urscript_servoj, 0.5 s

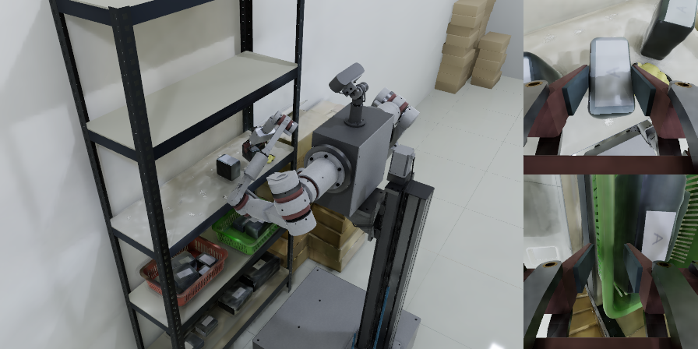R joints 114 -72 -138 -87 9 72 -45, 428 -194 -337, 46 0 -89, 89 3 46, 34. L joints 29 111 -26 -88 -19 103 -55, 512 -108 98, 58 -25 -77, -39 -92 0, 44. Camera -543 1270 1145, 48 -67 -56, -81 -59 0
servoj([1.9853, -1.2648, -2.4082, -1.5253, 0.1599, 1.2551, -0.7814]) # right
rq_move(144) # right
servoj([0.5020, 1.9438, -0.4623, -1.5397, -0.3313, 1.8055, -0.9538]) # left
rq_move(111) # left

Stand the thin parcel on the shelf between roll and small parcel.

servoj([1.9725, -1.2568, -2.3878, -1.6338, 0.1578, 1.3555, -0.7782]) # right
rq_move(142) # right
servoj([0.4409, 1.9537, -0.3697, -1.3355, -0.3410, 1.6736, -1.1039]) # left
rq_move(255) # left
